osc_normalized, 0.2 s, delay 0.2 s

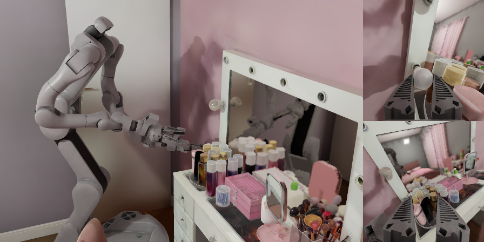R 411 -58 269, 93 18 -31, 7 -94 -33, 79. L 544 138 128, 98 7 -17, 10 -98 19, 64. Camera 591 -1830 1013, -10 93 -34, 99 10 0

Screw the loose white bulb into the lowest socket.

[0.000, 0.000, 0.000, 0.000, 0.000, 0.000, -0.33, 0.023, 0.012, -0.006, 0.000, 0.000, 0.000, 0.02]
